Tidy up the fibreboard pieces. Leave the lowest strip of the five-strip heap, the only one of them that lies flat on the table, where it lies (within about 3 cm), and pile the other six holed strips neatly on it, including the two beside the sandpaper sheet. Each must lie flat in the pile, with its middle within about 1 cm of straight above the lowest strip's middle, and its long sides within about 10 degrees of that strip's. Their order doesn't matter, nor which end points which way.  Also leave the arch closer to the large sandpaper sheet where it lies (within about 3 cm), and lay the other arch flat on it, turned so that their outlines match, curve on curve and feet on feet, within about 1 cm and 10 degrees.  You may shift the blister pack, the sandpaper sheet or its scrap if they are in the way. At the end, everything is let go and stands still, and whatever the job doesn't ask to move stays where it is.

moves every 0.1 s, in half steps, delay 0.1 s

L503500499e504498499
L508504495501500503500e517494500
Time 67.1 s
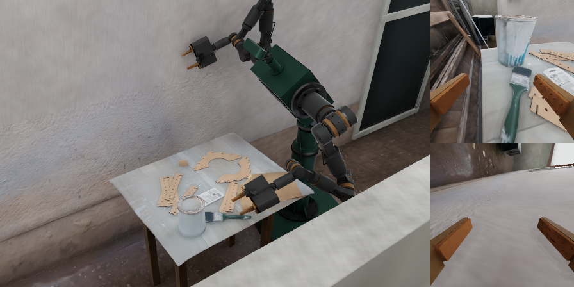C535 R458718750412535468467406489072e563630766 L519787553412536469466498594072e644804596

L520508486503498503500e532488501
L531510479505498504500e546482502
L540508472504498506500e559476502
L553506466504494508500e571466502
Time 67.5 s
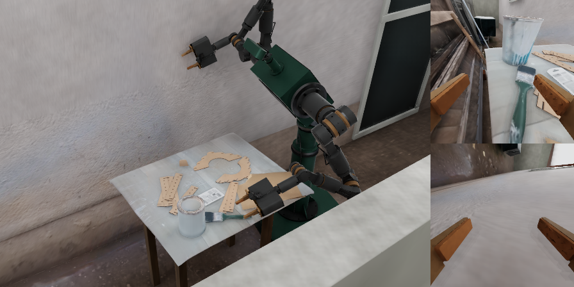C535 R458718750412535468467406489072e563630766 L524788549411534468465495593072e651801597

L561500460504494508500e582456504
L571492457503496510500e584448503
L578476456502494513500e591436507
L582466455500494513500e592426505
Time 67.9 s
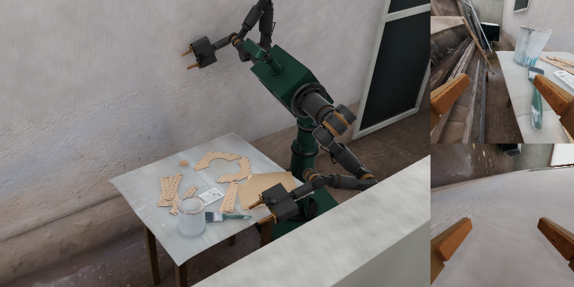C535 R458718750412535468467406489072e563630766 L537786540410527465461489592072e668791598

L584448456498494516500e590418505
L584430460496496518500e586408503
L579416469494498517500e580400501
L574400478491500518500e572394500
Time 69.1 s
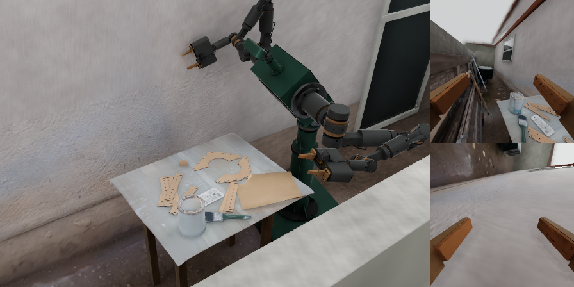C535 R458718750412535468467406489072e563630766 L574716536407474475477490597072e705729599

L503414544495516515500e503428491
L500430540495514513500e499440491
L500446534497512509500e498454493
L500462523500510506500e498466495
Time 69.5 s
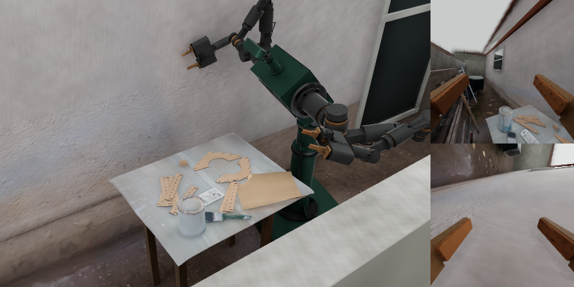C535 R458718750412535468467406489072e563630766 L575698545408462487489492599072e706714597

L500478513501506504500e498480493
L501494504e499492496
L500500500
hold
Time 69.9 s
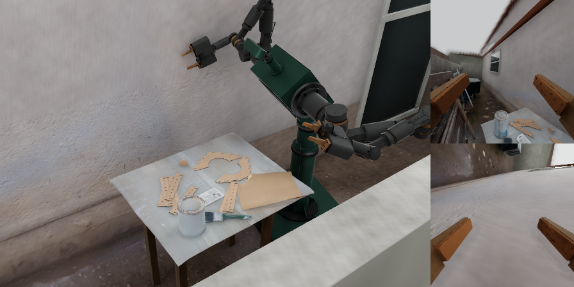C535 R458718750412535468467406489072e563630766 L575693548409460491493493600072e705710597

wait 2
Le500498500
L499504497498500495500e499488502
L498512493491498488500e498474506
L499516491489496483500e495462509
L500520489487496478500e491448512
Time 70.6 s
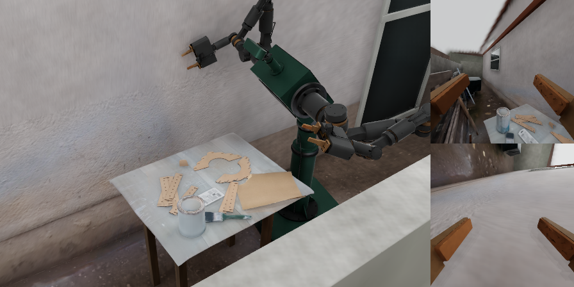C535 R458718750412535468467406489072e563630766 L575695547407465491492497600072e705706597

L499524485482496472500e488436510
L500526483480498467500e483426511
L500526483475498463500e476416513
L499528478473498458500e467408514
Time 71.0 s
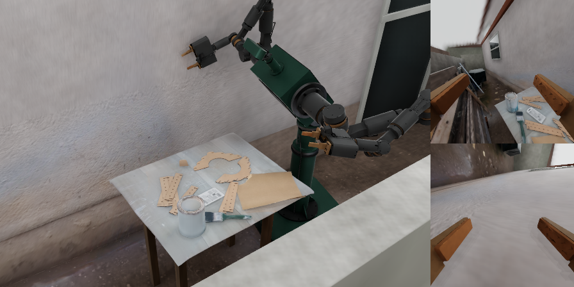C535 R458718750412535468467406489072e563630766 L575700544401485493491514599072e702692600

L499526478472500454500e459402513
L499524478470504449500e449398511
L497522478468506446500e437394509
L493516478467508444500e424394509
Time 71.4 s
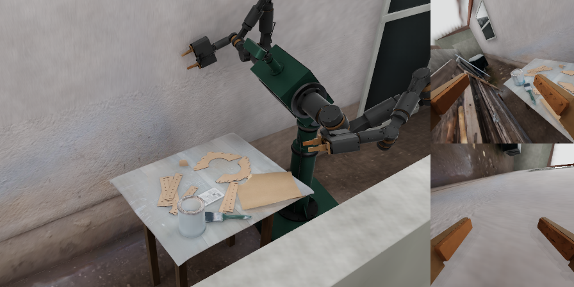C535 R458718750412535468467406489072e563630766 L575705539402520494502538593072e692671603

L486512480468510442500e415396506
L478508479467512439500e403400503
L468506482465516438500e392404499
L456504486467520439500e380412497
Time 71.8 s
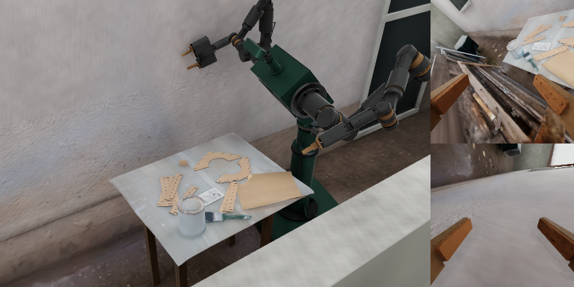C535 R458718750412535468467406489072e563630766 L572707535420559491530554579072e673649604

L443504492467522439500e370420494
L428506500468524442500e365432492
L412512509469528444500e358444487
L398520517471532445500e353458483
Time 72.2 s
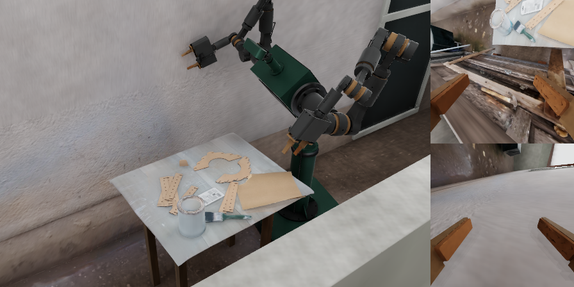C535 R458718750412535468467406489072e563630766 L558707534451585483566550556072e645633603

L387530530473532450500e349470482
L378542543478534456500e349486482
L373556556483536460500e349498477
L371568568485536465500e353512477
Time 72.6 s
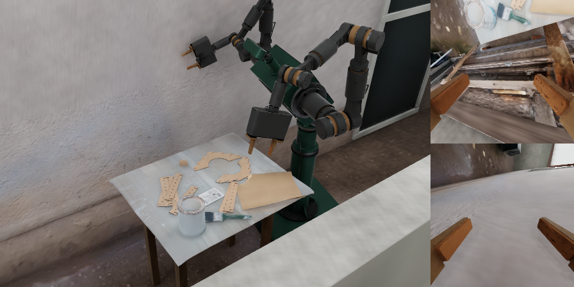C535 R458718750412535468467406489072e563630766 L533714541478594474591529528072e614628599

L373578582490536469500e357524478
L379588594494536475500e361536478
L388594604499532478500e371546479
L400596613504530482500e378554479
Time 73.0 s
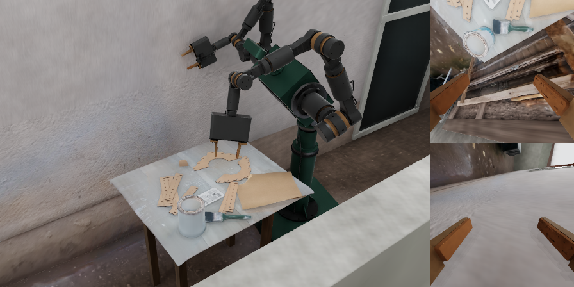C535 R458718750412535468467406489072e563630766 L506730559490595470599510500072e584633595

L411596617507526488500e390560482
L424594617510522489500e397566484
L435590615514520490500e405570485
L446582608513514492500e416572485
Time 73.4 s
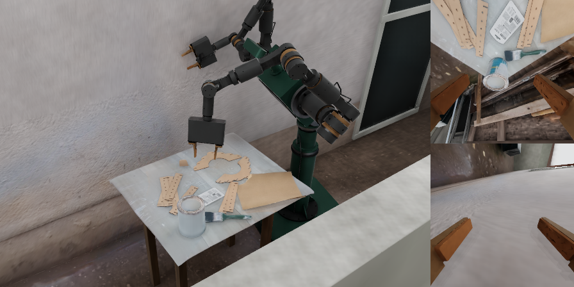C535 R458718750412535468467406489072e563630766 L486749584494597477598502481072e561646591

L454574603515510493500e426572486
L464568593517506495500e438568490
L470562583517504495500e448564492
L476552572517502495500e454562492
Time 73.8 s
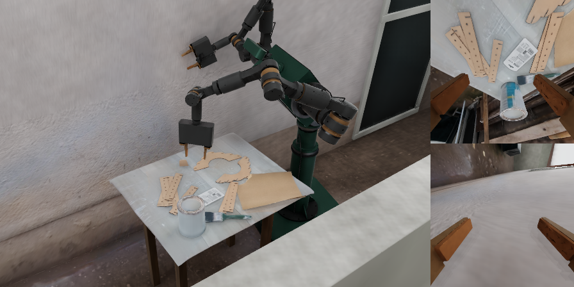C535 R458718750412535468467406489072e563630766 L477764606496599488597501475072e546660589

L483544560514500497500e462554493
L487536548510498495500e470546495
L491528537508498496500e478538496
L495522526507500498500e486524497
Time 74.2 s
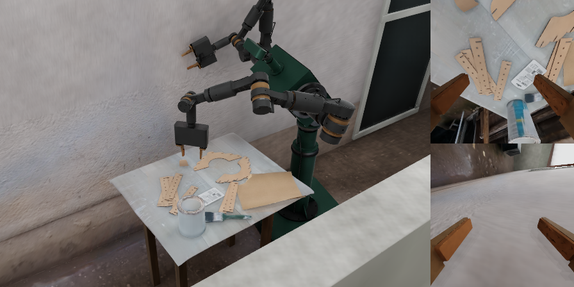C535 R458718750412535468467406489072e563630766 L473773618499600497597500475072e538671588

L497512514e492514497
L499504504e496506499
hold
hold
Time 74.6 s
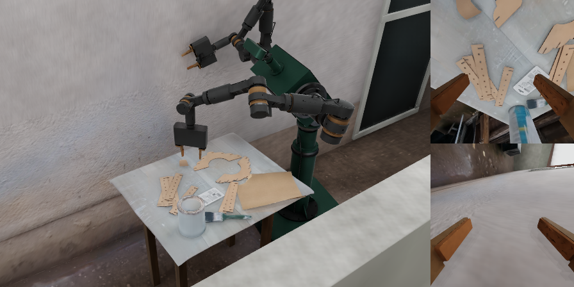C535 R458718750412535468467406489072e563630766 L472775620499600499597500475072e536675587

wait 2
L494514504500498500474
L487526508500498500474
L475554516502496501483
L461578524502494501494
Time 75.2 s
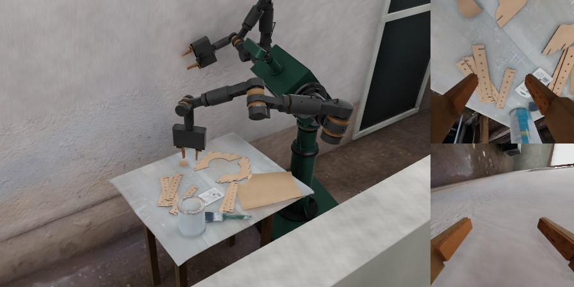C535 R458718750412535468467406489072e563630766 L469779622499600500597501476051e534679589

L458590529501494498500
L457596531501494498500
L465586528501494498500
L470570523
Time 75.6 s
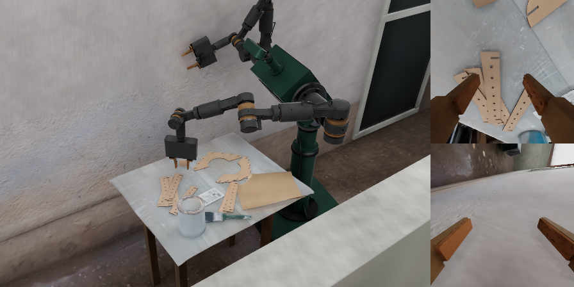C535 R458718750412535468467406489072e563630766 L459797627499600500598501482048e528698598

L481548519
L491532514500498500500
L495516507
L499504502
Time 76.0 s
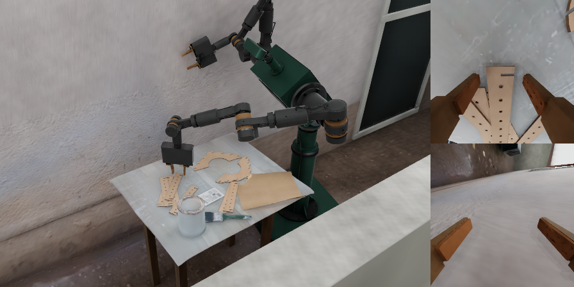C535 R458718750412535468467406489072e563630766 L456806630499600501599501483048e526711605

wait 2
L500502500
L500506500
L501506498
L501506498
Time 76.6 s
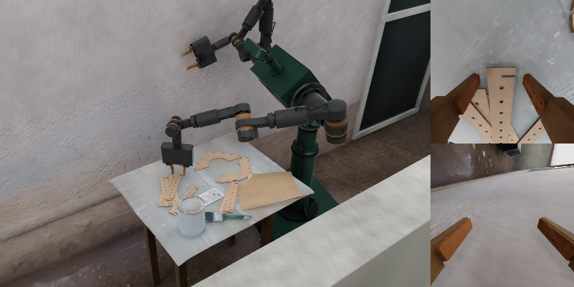C535 R458718750412535468467406489072e563630766 L455807630499600500599501483048e526712605

L500506500
L500504500
L500504500
L500504500
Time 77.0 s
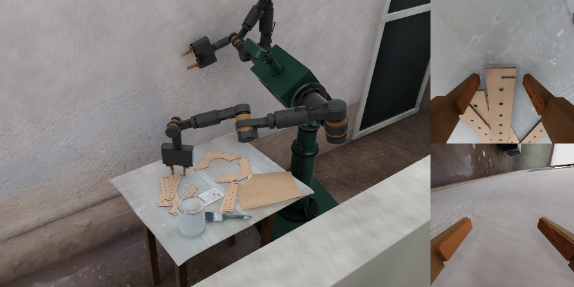C535 R458718750412535468467406489072e563630766 L456808630499600500599501483048e526713605

L500506500
L500504500
L500504500
L500504500
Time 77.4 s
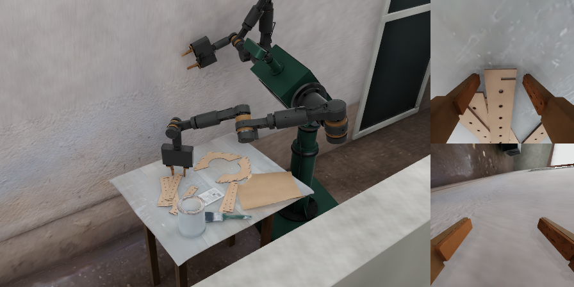C535 R458718750412535468467406489072e563630766 L456809630499600500599501483048e526713605

L500504500
L500504500
L500504500
L500504500
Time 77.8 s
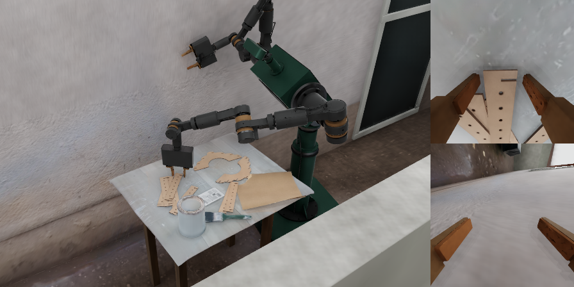C535 R458718750412535468467406489072e563630766 L456809630499600500599501483048e526714605

L500504500
L500500500
hold
L500500500
L503498499
hold
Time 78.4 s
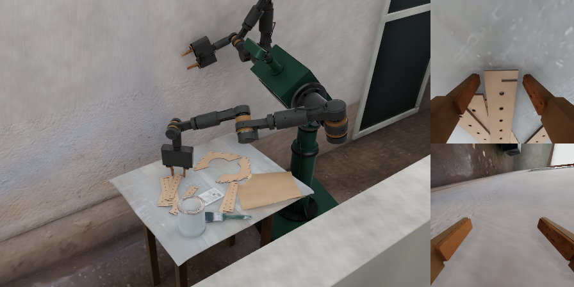C535 R458718750412535468467406489072e563630766 L455809630499600500599501483048e526714606

hold
hold
hold
L498502499500500500460
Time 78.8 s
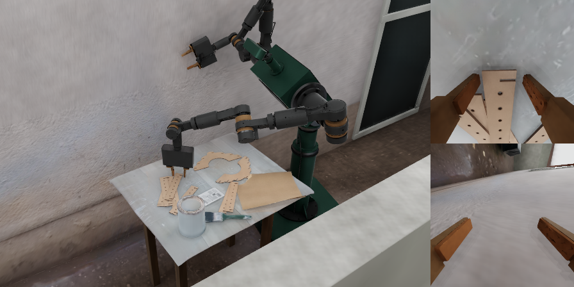C535 R458718750412535468467406489072e563630766 L456809630499600500599501483048e526714605

L498502499498502499460
L500502500498502499463
L499502502500500500468
L498490499500500500468
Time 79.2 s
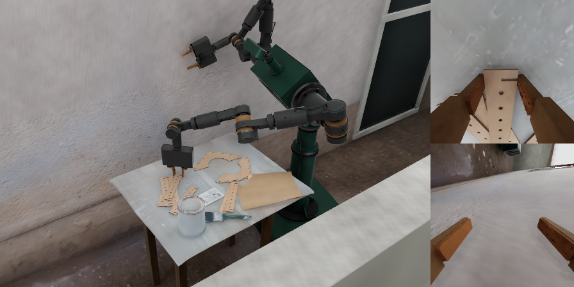C535 R458718750412535468467406489072e563630766 L455809630499600500598501483033e526714606

L501478498500500500468
L506474489
L509472482
L503482486
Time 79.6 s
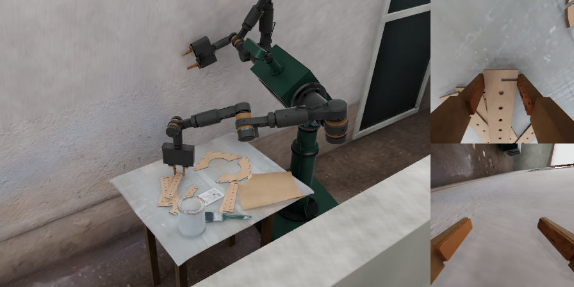C535 R458718750412535468467406489072e563630766 L457806629500600500598500482033e526710603

L498494495
hold
hold
L513500481500508500490
L527498465502514501490
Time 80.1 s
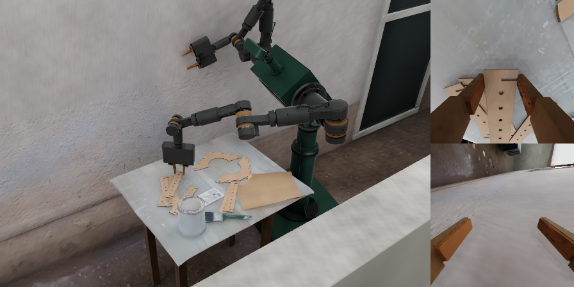C535 R458718750412535468467406489072e563630766 L458805627499600500598501481033e527705600

L546494436502522501490
L563494414502530501490
L558496421503524499490
L546500436503520499490
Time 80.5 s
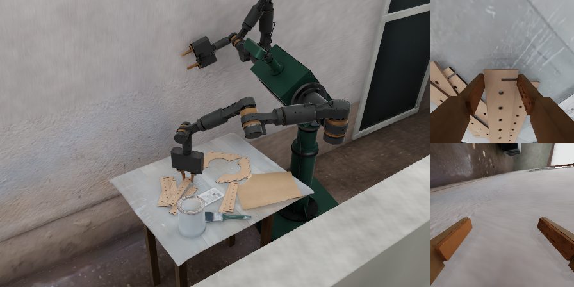C535 R458718750412535468467406489072e563630766 L469804614499600502593502464033e529694584

L527512461502514501490
L509520480
L505516493
L501512496
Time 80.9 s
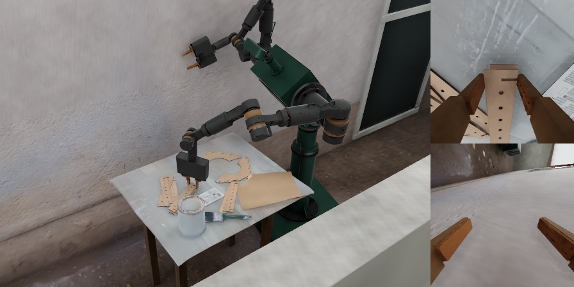C535 R458718750412535468467406489072e563630766 L473806607499600504590503457033e532691575

L499508497
hold
hold
hold
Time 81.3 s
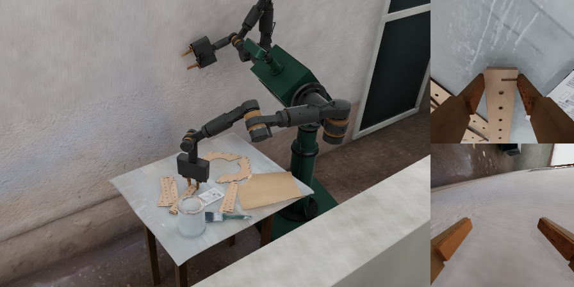C535 R458718750412535468467406489072e563630766 L474808607499600504590503456033e532692575

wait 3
L500498500500502500518
L500498500500502500518
L498482499500498500514
L496464499500496500500
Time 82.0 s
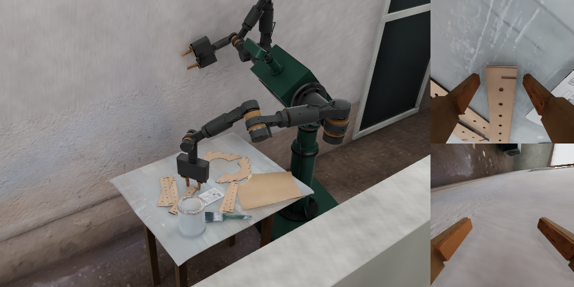C535 R458718750412535468467406489072e563630766 L474807607499600503590502456049e532692575

L459466483502468501500
L427476467504440499500
L417490464506432502500
L417500464506430502500
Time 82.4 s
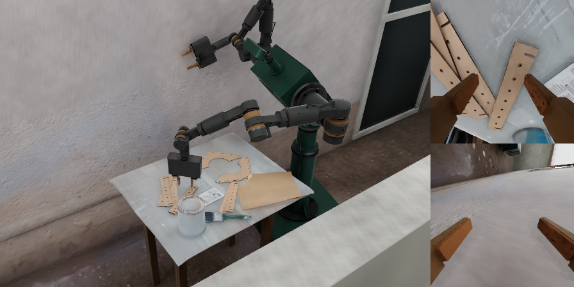C535 R458718750412535468467406489072e563630766 L463800602497600505599503487051e531694577

L425504467504438501500
L434506472504446501500
L454504481502464501500
L474506491502478501500
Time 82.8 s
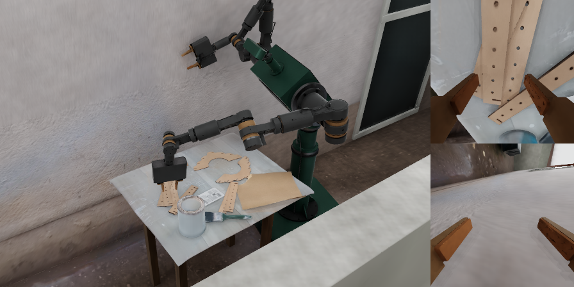C535 R458718750412535468467406489072e563630766 L448800594494600506595504532051e527708583

L488504498502490501500
hold
hold
hold
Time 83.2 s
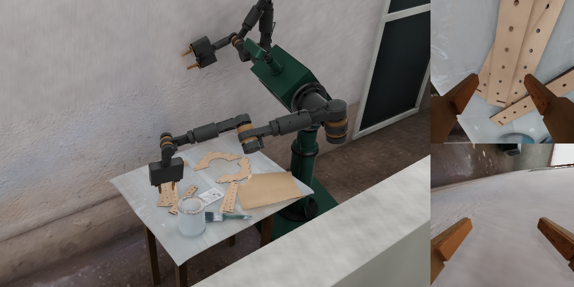C535 R458718750412535468467406489072e563630766 L445801593493600506592504539051e526714586

hold
L498516510506500502500
L496534518510500502500
L498532510506500500500e499530504
L501528504
L502516501
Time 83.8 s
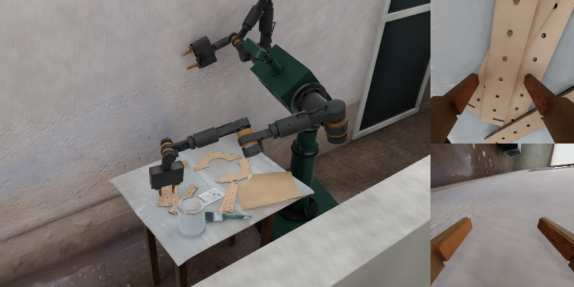C535 R458718750412535468467406489072e563630766 L445807596492599511592503539051e526718586

L502510501
L500504500
hold
hold
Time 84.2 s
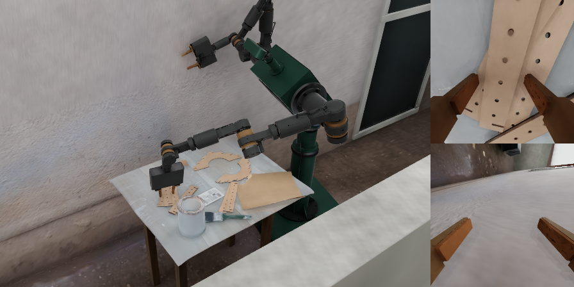C535 R458718750412535468467406489072e563630766 L445808596492599511592503539051e526719586

hold
hold
L500498500
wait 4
L499500502500500500460
L500500500500500500460
L500500500500500500460
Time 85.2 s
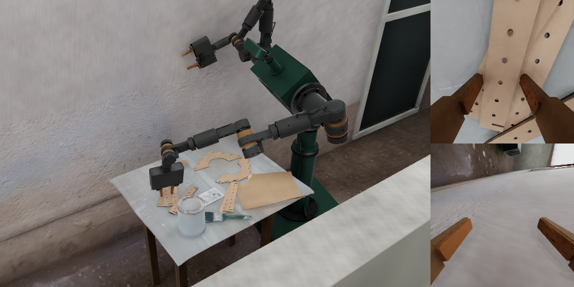C535 R458718750412535468467406489072e563630766 L445808596492599511592503539039e526719586

L500500500500500500465
L500500500500500500465
L500500500500500500465
L502490501
L502480501
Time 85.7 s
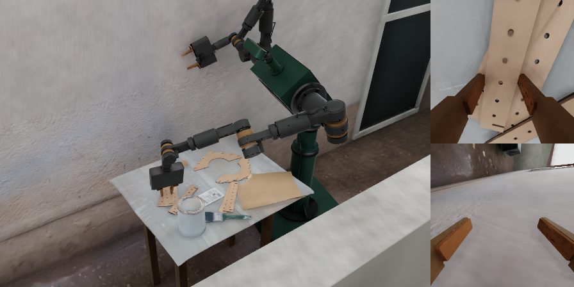C535 R458718750412535468467406489072e563630766 L445808596492599511592503539036e526718586

L507476492
L515476488
L510484491
L501494496
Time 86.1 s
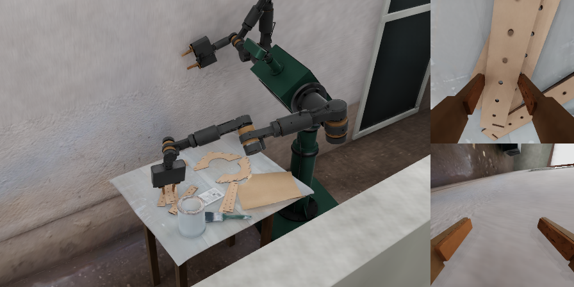C535 R458718750412535468467406489072e563630766 L447803595492599511592503538036e527711581

hold
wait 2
L512500490500514500490
L524498481500530500490
L541498468500550500490
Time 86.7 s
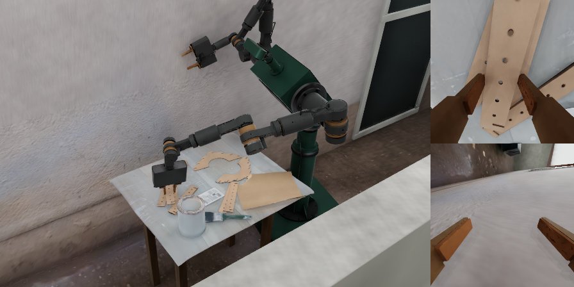C535 R458718750412535468467406489072e563630766 L449804594493599512595503531036e528709578

L552494457500566500490
L550496456500560500490
L543498462499554502490
L530508475500536500490
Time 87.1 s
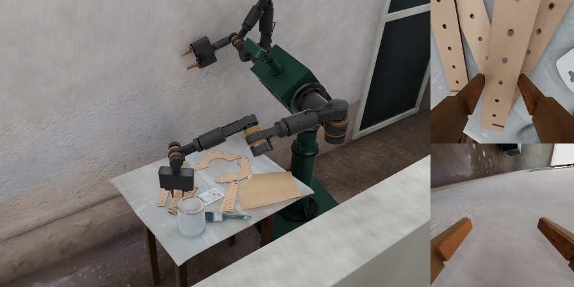C535 R458718750412535468467406489072e563630766 L459803585499599513599503484036e531703568

L516516485500518500490
L506516494500508500490
L503514499
L500508500
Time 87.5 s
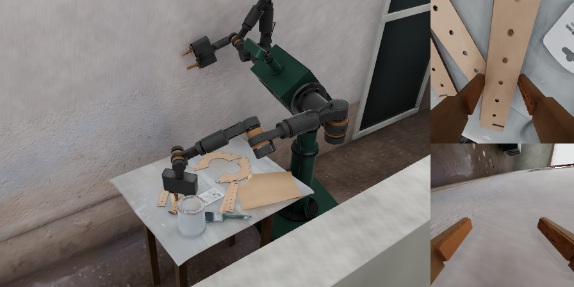C535 R458718750412535468467406489072e563630766 L462806582500599513596503472036e533703564

hold
hold
hold
L500498500500500500537
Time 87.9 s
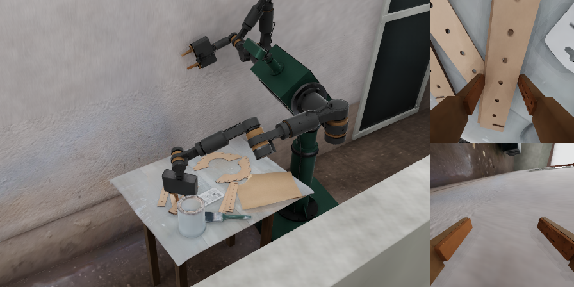C535 R458718750412535468467406489072e563630766 L462806582501599513596503472036e532703564

L499498502500500500537
L499480504500498500532
L498462506500496500520
L474468537505466498509
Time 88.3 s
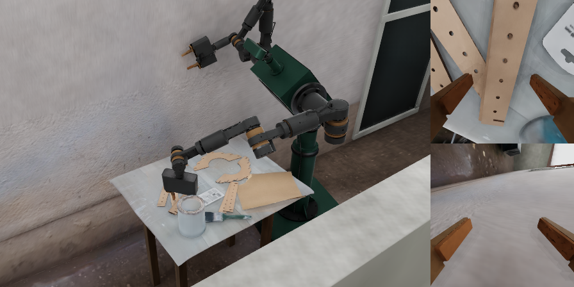C535 R458718750412535468467406489072e563630766 L462804583501599513596503472068e532703565

L451482570509438493500
L446496585511432493500
L445504587510430495500
L451504578510438497500
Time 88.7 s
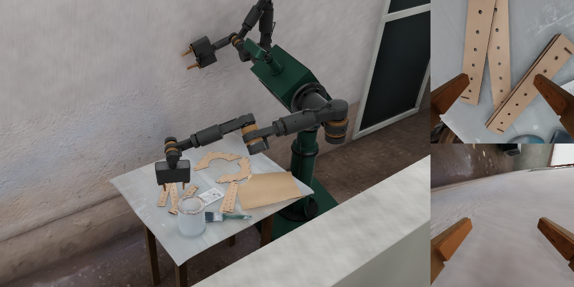C535 R458718750412535468467406489072e563630766 L452800597497598520598499519073e529706575

L455506573511444498500
L470504549507462498500
L485504531504480499500
L493500514502490501500
